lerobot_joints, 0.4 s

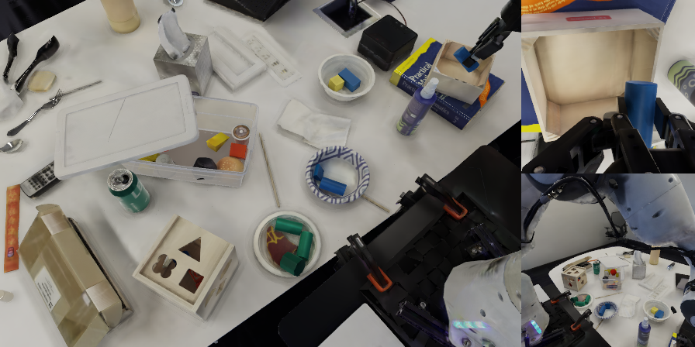R joints -52 43 -7 -102 30 131 -102, 357 -476 150, 16 31 -94, -36 90 24, 29. Camera 171 345 830, 35 -29 -89, -64 -77 0
{"j1.pos": -52.5, "j2.pos": 43.4, "j3.pos": -6.8, "j4.pos": -102.4, "j5.pos": 30.4, "j6.pos": 131.1, "j7.pos": -101.9, "grip.pos": 33}

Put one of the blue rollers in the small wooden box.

{"j1.pos": -54.3, "j2.pos": 54.2, "j3.pos": -5.2, "j4.pos": -94.3, "j5.pos": 31.6, "j6.pos": 132.5, "j7.pos": -104.3, "grip.pos": 0}
